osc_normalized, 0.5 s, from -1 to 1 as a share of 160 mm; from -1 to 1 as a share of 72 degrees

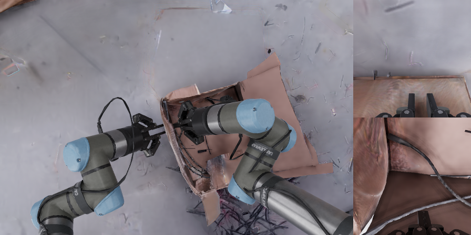R 480 89 114, 10 62 -78, -98 -5 -17, 0. L 480 151 69, 4 -57 -82, 100 5 1, 18. Camera 464 15 1062, 4 8 -100, -27 -96 -8

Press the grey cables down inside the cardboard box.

[0.000, 0.025, -0.043, -0.004, -0.002, 0.000, 1.00, 0.003, -0.043, -0.019, 0.000, 0.000, 0.000, 0.59]
